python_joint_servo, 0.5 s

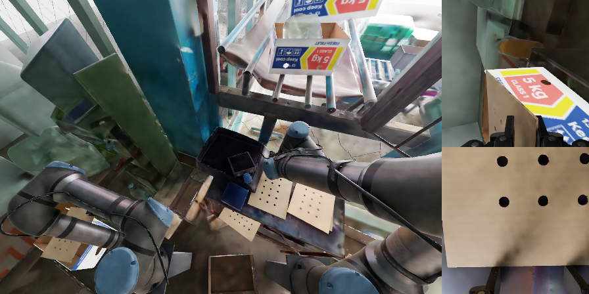R joints -67 -109 -126 -35 88 -138, 481 -256 7, -1 -1 -100, 33 94 -1, 66. L joints -16 -175 -123 91 108 81, 192 781 -145, -3 89 -45, 4 -45 -89, 22. Camera 69 3 778, 56 7 -83, 8 -100 -4
right.servo_j([-1.175, -1.901, -2.197, -0.612, 1.540, -2.412])
right.gripper.move(0.066)
left.servo_j([-0.275, -3.055, -2.150, 1.586, 1.878, 1.407])
left.gripper.move(0.022)

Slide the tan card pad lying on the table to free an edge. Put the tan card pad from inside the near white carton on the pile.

right.servo_j([-1.154, -1.879, -2.230, -0.601, 1.540, -2.391])
left.servo_j([-0.264, -2.850, -2.273, 1.507, 1.872, 1.454])
left.gripper.move(0.000)
